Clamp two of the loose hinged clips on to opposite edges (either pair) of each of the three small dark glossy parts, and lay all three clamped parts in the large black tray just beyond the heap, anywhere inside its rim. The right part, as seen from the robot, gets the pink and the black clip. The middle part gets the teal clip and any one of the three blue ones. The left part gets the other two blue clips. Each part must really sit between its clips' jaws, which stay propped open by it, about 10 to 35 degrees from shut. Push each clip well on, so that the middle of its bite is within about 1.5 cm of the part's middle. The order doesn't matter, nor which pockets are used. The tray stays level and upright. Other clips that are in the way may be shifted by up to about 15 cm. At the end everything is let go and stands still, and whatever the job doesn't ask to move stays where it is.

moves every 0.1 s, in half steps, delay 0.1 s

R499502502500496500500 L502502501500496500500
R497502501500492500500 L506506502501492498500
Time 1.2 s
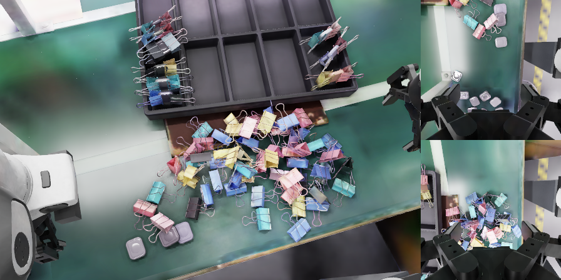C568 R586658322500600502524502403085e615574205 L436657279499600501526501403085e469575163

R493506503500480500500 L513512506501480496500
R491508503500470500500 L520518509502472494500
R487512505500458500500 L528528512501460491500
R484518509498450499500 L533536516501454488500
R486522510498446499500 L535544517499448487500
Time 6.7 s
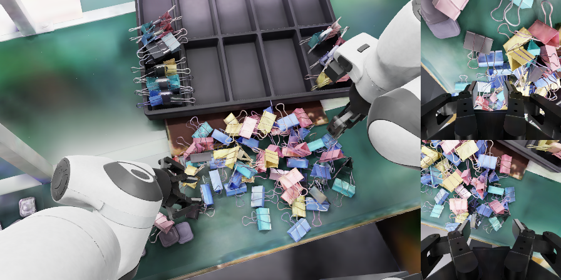C568 R569673328499600500581501559060e624569230 L492709303560579515481497598038e460569222

L511514505496494499500
L511512505
L510512507
L510510507
L509510504
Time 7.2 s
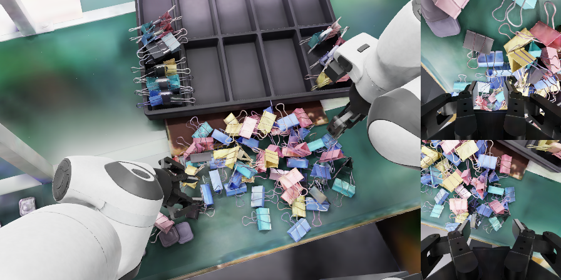C568 R569673328499600500581501559060e624569230 L492710304560579515479498598038e460570224

L506508502
L502504501
hold
hold
hold
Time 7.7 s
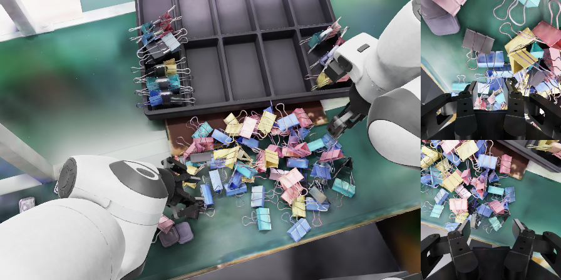C568 R569673328499600500581501559060e624569230 L493711304559579515478499597038e459571226

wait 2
L498504499500498500500
L500510500500496500500
L504520501500494500500
L507530500500494500500
L513536502500494500500
L515538503
L514536505502498501500
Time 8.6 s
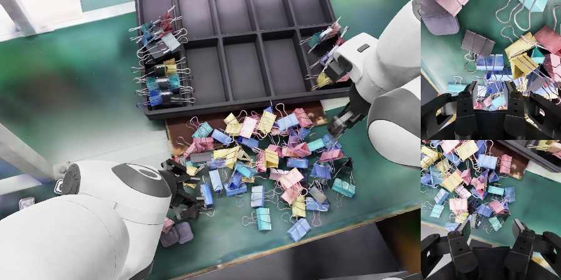C568 R569673328499600500581501559060e624569230 L494715305558579517472500596038e459572228

L511528505
L510524507
L510520507
L512520508
L511520505
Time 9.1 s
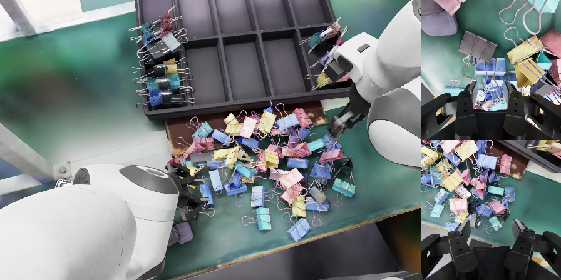C568 R569673328499600500581501559060e624569230 L496718305558579518470500595038e459573233

L511518505
L507514505
L505512503
L506510502
L504510501
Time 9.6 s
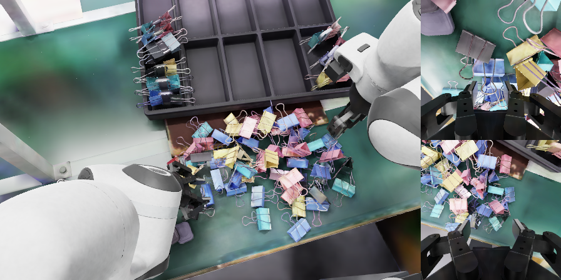C568 R569673328499600500581501559060e624569230 L497719306558579518470500595038e458574234

L506510499
L506510499
L506510499
L506508499
L506508499
L505506496
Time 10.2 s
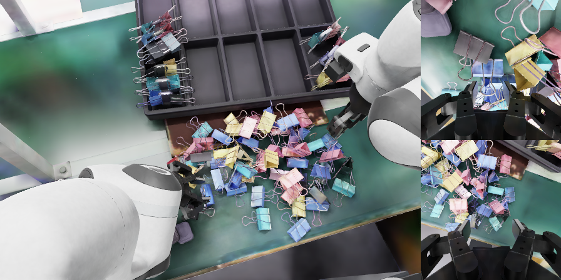C568 R569673328499600500581501559060e624569230 L497720306558579519471498596038e458575235

L505506496
L506506495498500499462
L503504495500500500462
L501502498500500500466
L497498501500500500474
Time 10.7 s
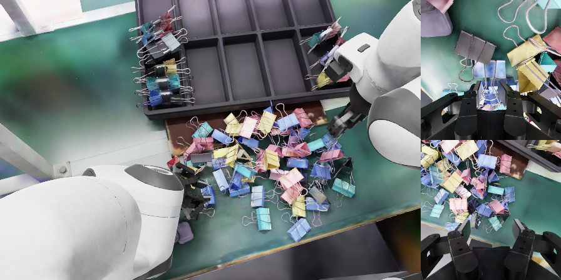C568 R569673328499600500581501559060e624569230 L498721306558579519471499596023e458575236

L495500497500500500477
L495500497500500500478
L495500497500500500478
L495500497
L495500497
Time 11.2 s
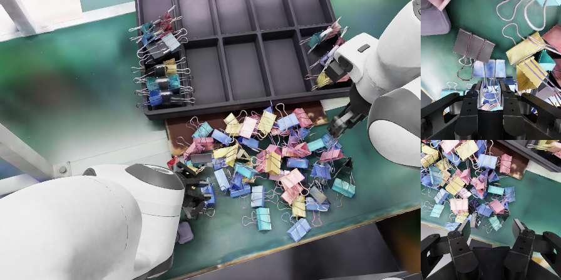C568 R569673328499600500581501559060e624569230 L498721306558579519471499596022e459574234

L495500497
L495500497
L495500497
L495500497
L495490497
L495482497
L495458497
L495434497
L495412497
L498394499
L499400494
L497414491
L496440488
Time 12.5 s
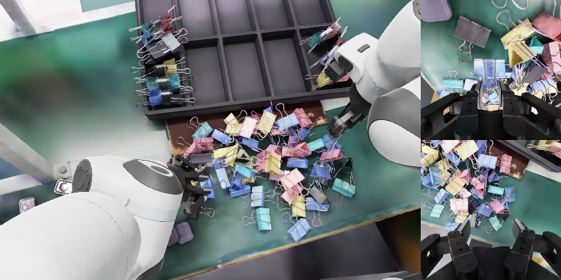C568 R569673328499600500581501559060e624569230 L498710308558579519471497596022e461571227

L497458486
L498470489
L498476489
L498476492
L500476493
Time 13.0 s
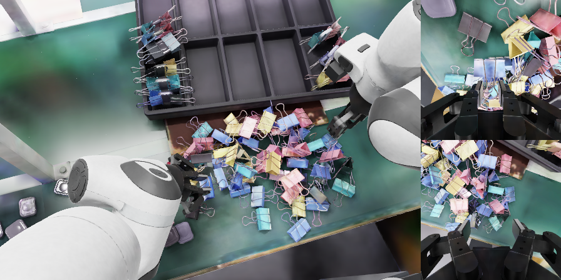C568 R569673328499600500581501559060e624569230 L498707306558579519472498596022e462569221

L498476496
L497482498
L497490498
L497498498
hold
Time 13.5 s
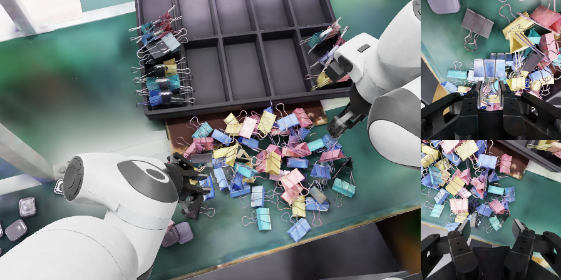C568 R569673328499600500581501559060e624569230 L497704306558579519471498596022e463568218

L500504500
L501504503
L502502504
L502502504
L502502504
L502502504
L502502504
L502502504
L502502504
L502502504
L502502504
L502502504
L502502504
hold
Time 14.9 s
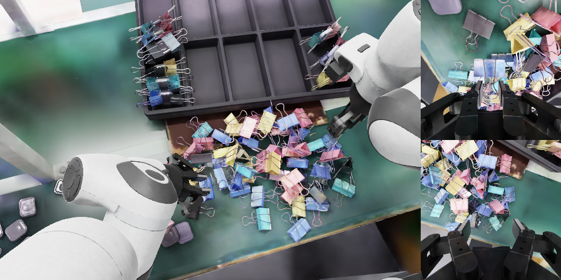C568 R569673328499600500581501559060e624569230 L497704306558579519471499596022e463568218

hold
hold
hold
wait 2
L497498498502504504490
L494494498504508505490
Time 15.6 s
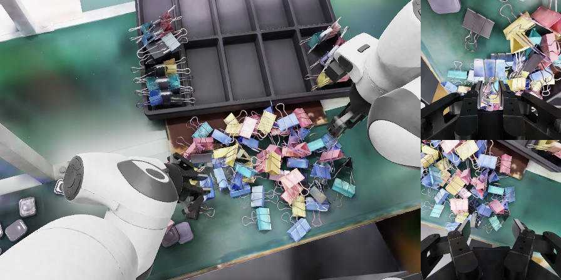C568 R569673328499600500581501559060e624569230 L497704306558579518472499596022e463569219

L489488495510516510490
L485480494516522511490
L475474490521530515490
L469470486526536518490
L460472480528540519490
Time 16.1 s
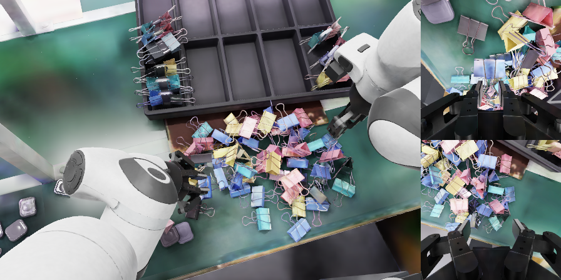C568 R569673328499600500581501559060e624569230 L496703306556582516487489599022e463568217

L457478470528544519490
L453484465525546520490
L451488461525546520490
L454490461524546519490
L454490461524546519490
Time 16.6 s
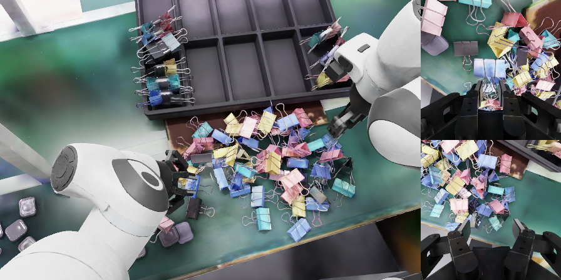C568 R569673328499600500581501559060e624569230 L488701304550586515517474595022e464567212

L454490461524548519490
L456490462524548519490
L456490462522548518490
L456490462522550518490
L456490462520550516490
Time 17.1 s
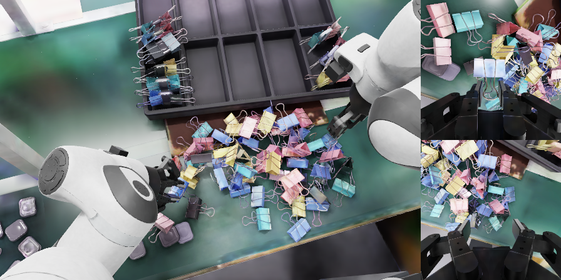C568 R569673328499600500581501559060e624569230 L481702300543589513548465581022e464567208

L453490463520550516490
L455490464520550516490
L456490462520550516490
L456490462517550517490
L456490462517550517490
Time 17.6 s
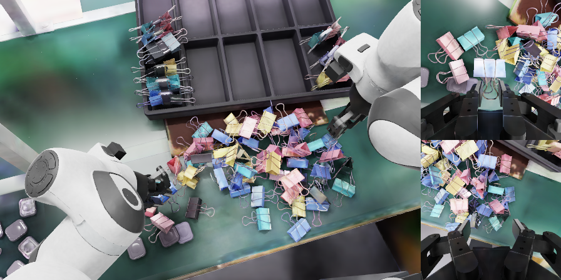C568 R569673328499600500581501559060e624569230 L473702297538592511574463557022e464566205

L456490462516550516490
L457490463516552516490
L457490463514552515490
L457492463514552515490
L457492463514552515490
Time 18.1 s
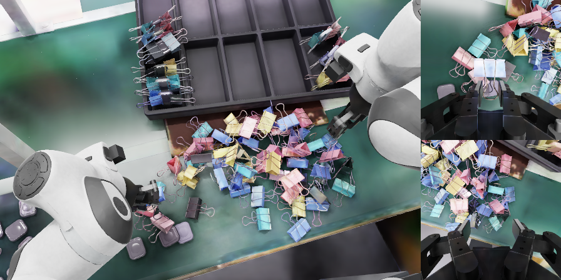C568 R569673328499600500581501559060e624569230 L465702293531595508591468526022e465566202

L457492463514552515490
L457490463513552514490
L457490463513552514490
L457490463513552514490
L457492463511554512490
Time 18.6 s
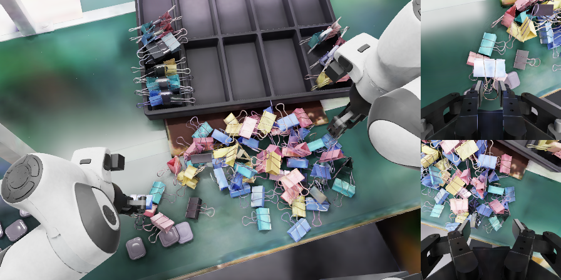C568 R569673328499600500581501559060e624569230 L457702290525597506597476492022e465566199

L457492463510554514490
L459492464508554513490
L459492464508554513490
L461490465508554513490
L459490464506554512490
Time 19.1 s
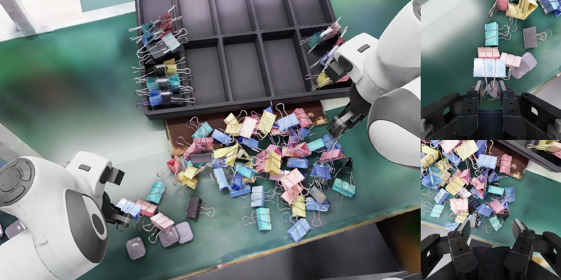C568 R569673328499600500581501559060e624569230 L450702286518598503590485459022e464566197

L460490463506554512490
L463492465505550511490
L467492467506544509490
L474492470504538508490
L483492476504526505490
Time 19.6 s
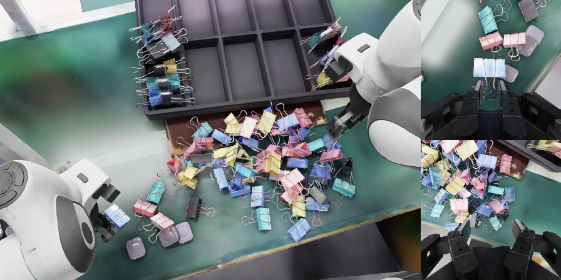C568 R569673328499600500581501559060e624569230 L443701283512599501574492433022e464566195

L484492477502522504490
L484492477502522504490
L483492476501524506490
L481492475501526506490
L485492475502522504490
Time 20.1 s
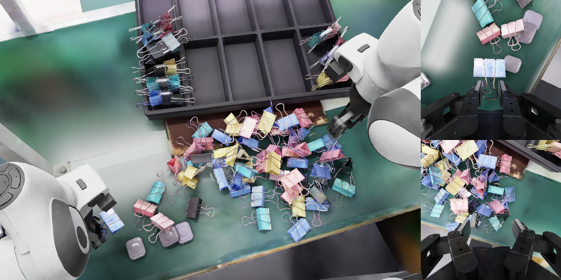C568 R569673328499600500581501559060e624569230 L440701282509600500563494423022e464566195

L490492479502514504490
L496492481502508501490e520504475
L500494483
L501494484
L503494485
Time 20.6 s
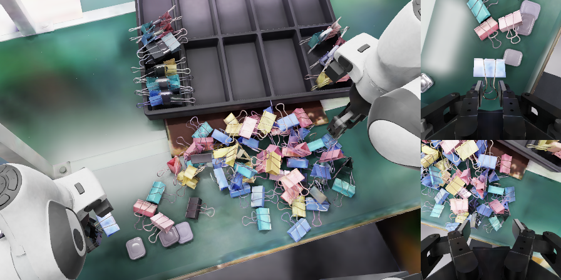C568 R569673328499600500581501559060e624569230 L438701281508600499559495419022e465566194

L506494487
L506494492
L505496496
hold
hold
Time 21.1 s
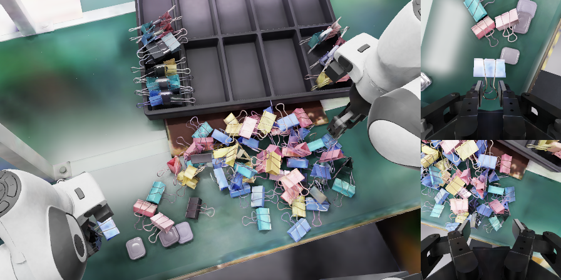C568 R569673328499600500581501559060e624569230 L439700279508600500558496419022e466567191

hold
hold
hold
hold
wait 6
L499500504
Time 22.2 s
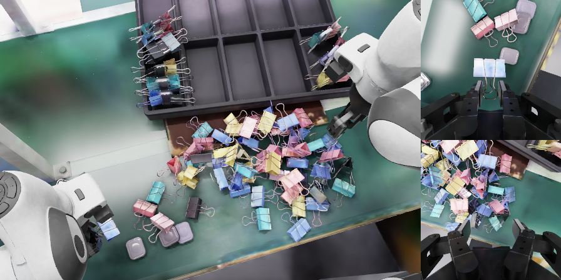C568 R569673328499600500581501559060e624569230 L439701279508600500559495419022e467567191

L499498504
L499498504
L499498504
hold
hold
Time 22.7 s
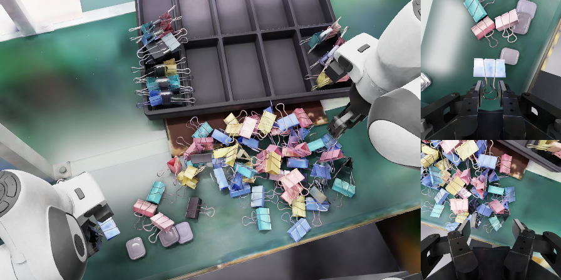C568 R569673328499600500581501559060e624569230 L439701279508600500559495419022e466567191

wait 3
L487500494501516503490
L476500488500532507490
L464500482500544510490
L454500478499550512490
L451500476498552513490
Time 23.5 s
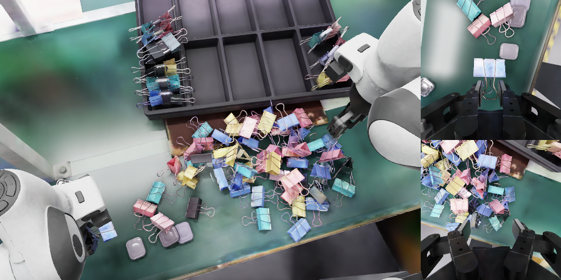C568 R569673328499600500581501559060e624569230 L436701279506600499543497410022e466567192

L449500475498554513490
L451500473496554512490
L452500471496556512490
L453504473496554512490
L454510471496552512490
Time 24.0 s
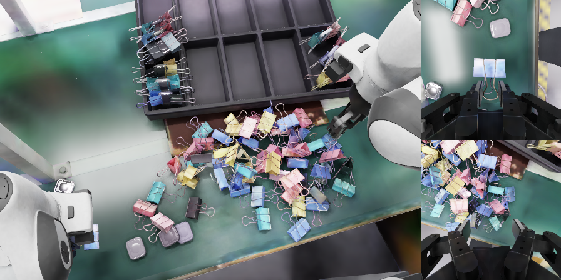C568 R569673328499600500581501559060e624569230 L428700276499600496511496401022e465566192

L457532470496544509490
L458556473497538508490
L464580478498526506490
L470598480499518504490
L480582486501510503490
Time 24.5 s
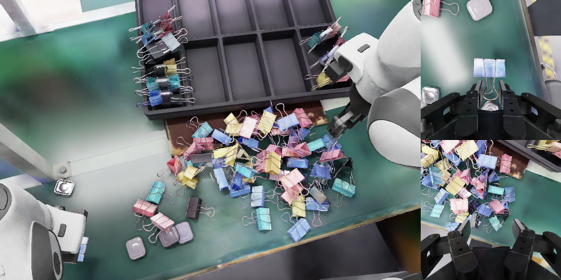C568 R569673328499600500581501559060e624569230 L421708272494600495490494401022e461566198

L485576490502506501490
L489568495
L491556496
L494548498
L497540501
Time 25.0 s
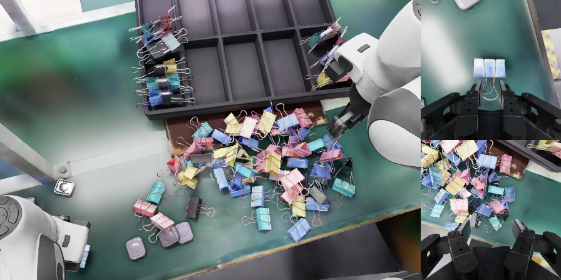C568 R569673328499600500581501559060e624569230 L419720270495600494487493401022e453567210

L499532504
L498524506
L499518509
L497510508
L497508508
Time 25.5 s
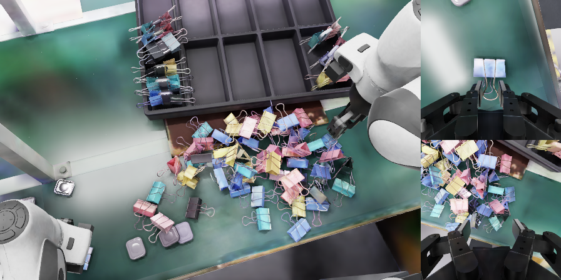C568 R569673328499600500581501559060e624569230 L419724270494600494487493401022e450568215

L497508508503500502516
L497510508503500502516
L498510506503500502516
L498508506503500502509
L501506503
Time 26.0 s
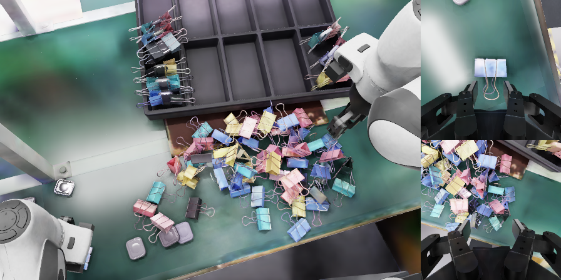C568 R569673328499600500581501559060e624569230 L419725270494600494486493401039e449568216

hold
hold
hold
L500496500
L500496500
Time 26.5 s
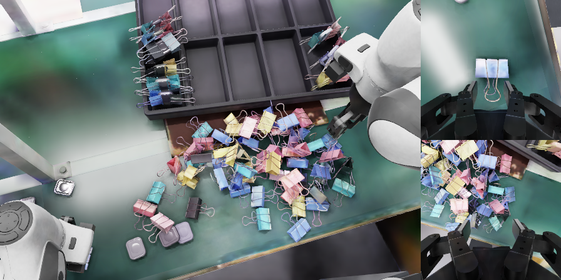C568 R569673328499600500581501559060e624569230 L419725270493600495487494401039e448569217

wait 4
L500490500
L500484500
L502474501499500497500
L503464499499500494500
L503458495497502486500
L502454494496504481500
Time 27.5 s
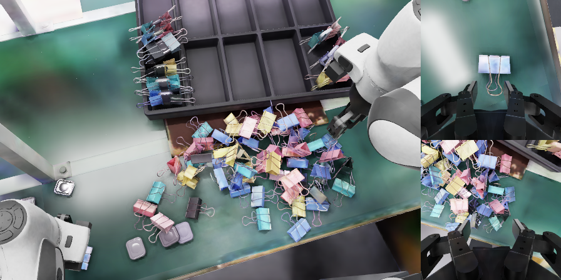C568 R569673328499600500581501559060e624569230 L418722272495600496488496401039e450568214

L499458494498506472500
L495464497501508464500
L497474498502508462500
L499484502502508462500
L505490503502506470500
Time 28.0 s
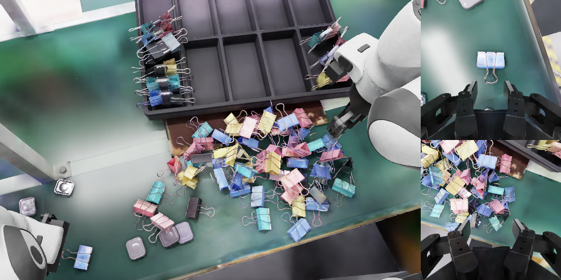C568 R569673328499600500581501559060e624569230 L414716270511599496486498401039e452567209

L510494507500506476500
L514500507500506483500
L517504507499504484500
L517506507499504487500
L517506507500504490500
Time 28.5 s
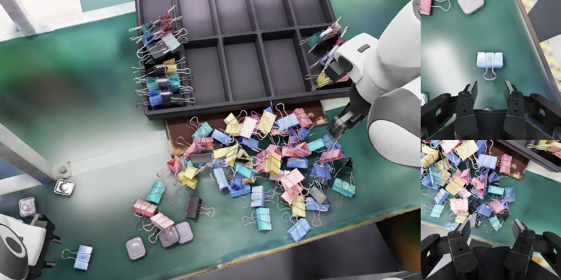C568 R569673328499600500581501559060e624569230 L413715270518598497485500401039e451567209

L515506506500504490500
L514504505500502493500
L508504503
L503502502
hold
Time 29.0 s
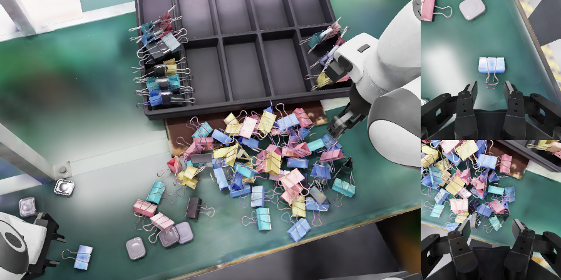C568 R569673328499600500581501559060e624569230 L415716271522597496483500401039e450567211

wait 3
L501506498
L502512497500502500500
L503524495
L505534493
L501536496
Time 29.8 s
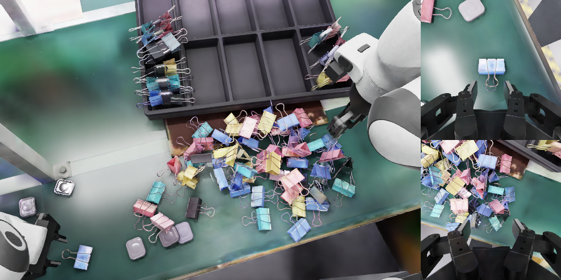C568 R569673328499600500581501559060e624569230 L416717270524597496483500402039e449568213

L499536497
L498532499
L497528501501502506500
L497526501501502506500
L496522502503502507500
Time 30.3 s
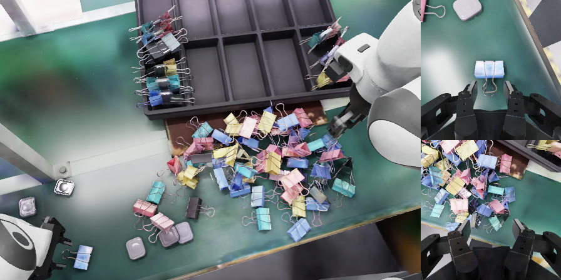C568 R569673328499600500581501559060e624569230 L417722269524597495482499402039e447569217

L498520503504500505500
L498520503
L498516503
L498512503501500506500
L498508503501502506500
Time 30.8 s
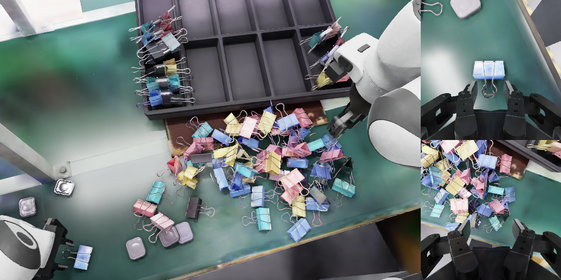C568 R569673328499600500581501559060e624569230 L417725269525597495482500402039e446570219

L497506505503502507500
L497506505503500507500
L495506504503500507500
L499506502
L501504498
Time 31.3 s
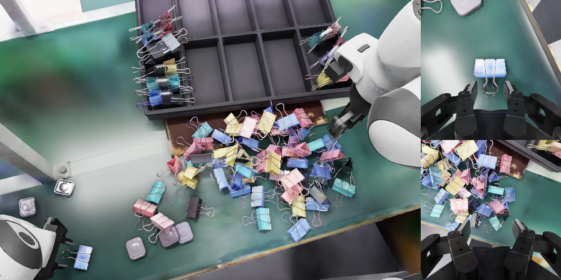C568 R569673328499600500581501559060e624569230 L417725270523597496482500402039e445570220

L502502497
L503500495
L501498496
hold
hold
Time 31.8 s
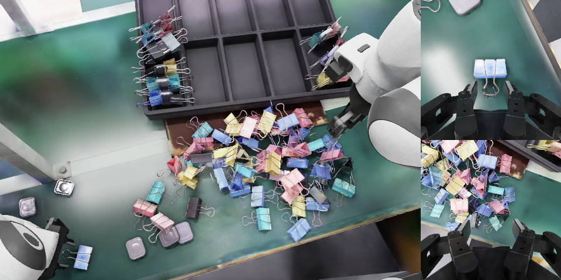C568 R569673328499600500581501559060e624569230 L417726270522598496481500402039e445570220

hold
hold
hold
hold
hold
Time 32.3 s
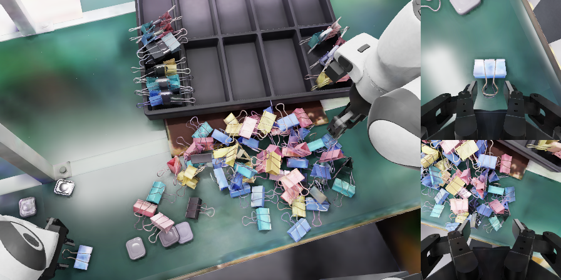C568 R569673328499600500581501559060e624569230 L417726270522598496482500402039e445570220

hold
hold
hold
hold
hold
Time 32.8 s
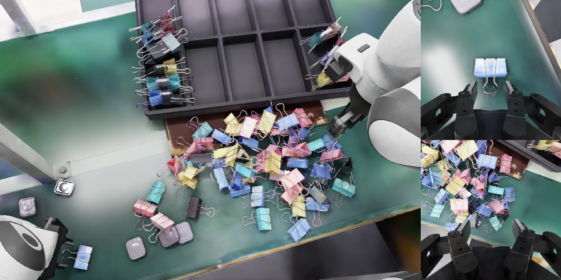C568 R569673328499600500581501559060e624569230 L417725270521598496482500402039e446570220

hold
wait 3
L500500500498500499461
L500500500498500499461
L500500500498502499465
L500500500498502499473
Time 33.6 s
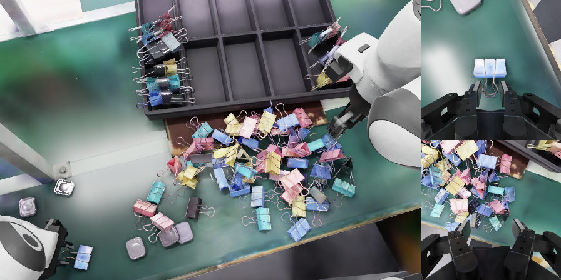C568 R569673328499600500581501559060e624569230 L417725270521598496482500402022e446570220

L500502500498502499478
L500502500498500499478
L500502500498500499478
hold
hold
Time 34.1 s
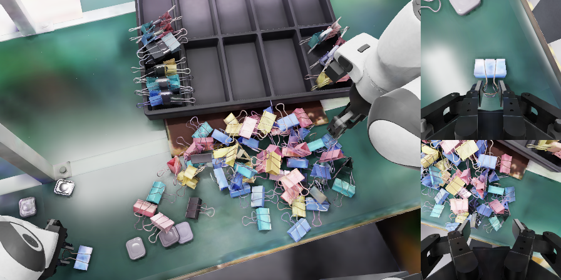C568 R569673328499600500581501559060e624569230 L417725270522598496482500402022e446570220

hold
hold
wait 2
L498492503
L498482503
L499466502
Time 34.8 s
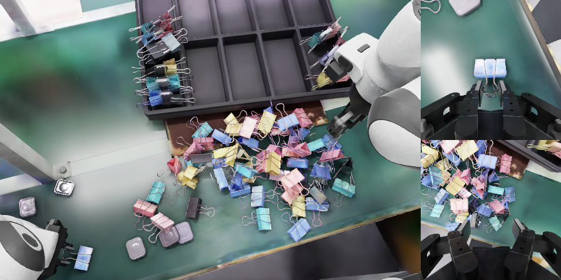C568 R569673328499600500581501559060e624569230 L417725270522597495482499402022e446570219

L499452502
L500446500
L498446499
L499460497
L501474496
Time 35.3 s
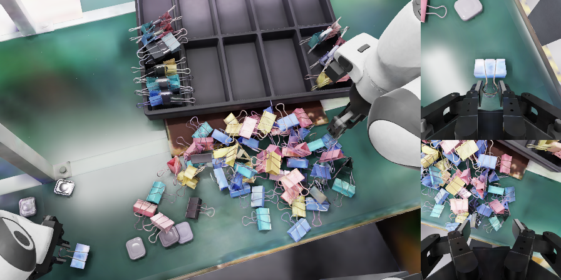C568 R569673328499600500581501559060e624569230 L417718271522597494482499402022e448568214

L502486494
L503492492
L504496491
L505496493
L505498496
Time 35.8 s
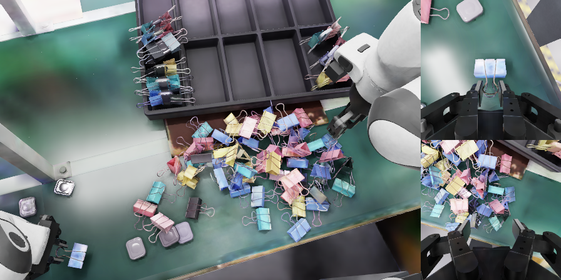C568 R569673328499600500581501559060e624569230 L417717270522597495482499402022e450568212

hold
hold
hold
hold
hold
